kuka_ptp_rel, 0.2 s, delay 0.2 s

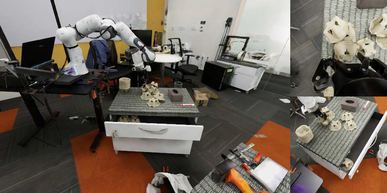R joints 1 69 23 -76 134 211 32, 601 136 79, 24 5 -97, 21 -98 0, 88. Camera 817 -1062 598, -15 87 -47, 99 17 0

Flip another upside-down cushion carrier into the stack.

PTP_REL {A1 0.06, A2 -0.08, A3 -0.08, A4 -0.05, A5 0.12, A6 -0.06, A7 -0.03}
